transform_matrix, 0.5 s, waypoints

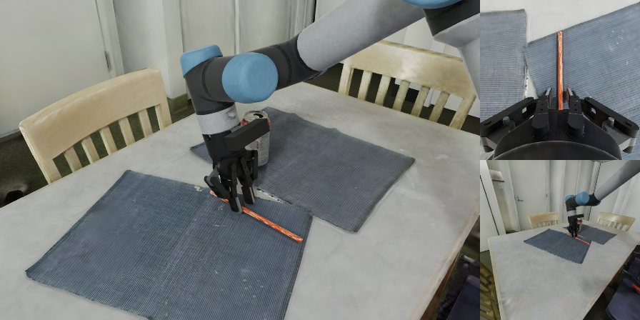R 592 0 27, -34 0 -94, 1 100 0, 30. Camera 174 501 556, 54 -64 -55, -76 -65 0
matrix: -0.941 0.006 -0.338 0.592 0.006 1.000 -0.001 0.000 0.338 -0.003 -0.941 0.027; gripper: 0.030

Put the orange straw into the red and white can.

matrix: -0.938 0.011 -0.346 0.590 0.011 1.000 0.003 0.002 0.346 -0.001 -0.938 0.025; gripper: 0.000
